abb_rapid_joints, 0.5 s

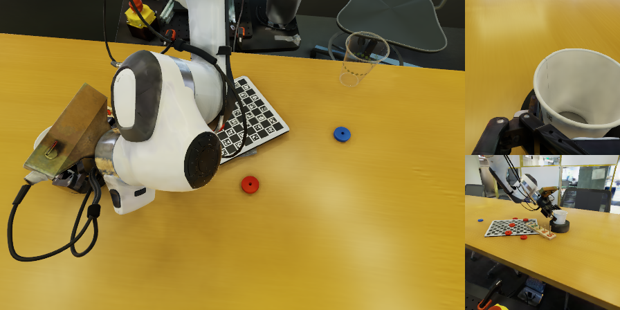R joints 9 51 -13 -76 -46 98 -53, 650 -211 71, -29 -81 -50, -94 34 0, 75. Camera 894 95 543, -44 1 -90, 1 100 1
MoveAbsJ [8.8,51.3,-12.8,-75.7,-45.9,97.7,-52.9], vmax, fine, tool0;
g_MoveTo 75.2;

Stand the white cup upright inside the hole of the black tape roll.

MoveAbsJ [8.4,51.3,-12.5,-75.5,-45.9,98.0,-52.9], vmax, fine, tool0;
g_MoveTo 75.0;
